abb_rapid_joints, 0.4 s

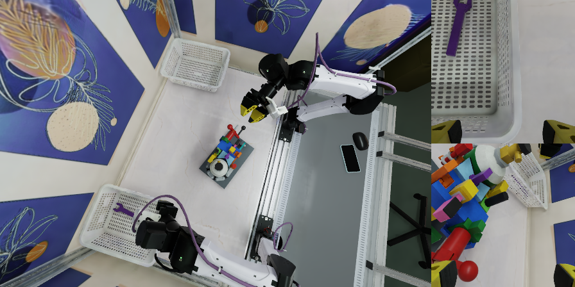R joints 4 59 58 -39 -56 -95, 254 -149 282, 37 85 -37, 59 9 80, 59. L joints 0 99 92 -43 0 -2, 470 300 216, 64 0 -77, 3 -100 3, 52. Camera 293 115 847, 8 -22 -97, -95 -31 -1
T_ROB_R: MoveAbsJ [3.8,59.3,57.9,-38.8,-56.4,-95.1], vmax, fine, tool0;
T_ROB_R: g_MoveTo 58.9;
T_ROB_L: MoveAbsJ [-0.2,99.3,92.3,-42.8,0.1,-2.4], vmax, fine, tool0;
T_ROB_L: g_MoveTo 51.9;

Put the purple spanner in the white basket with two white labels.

T_ROB_R: g_MoveTo 59.9;
T_ROB_L: MoveAbsJ [0.3,96.4,91.4,-45.7,-0.1,-1.0], vmax, fine, tool0;
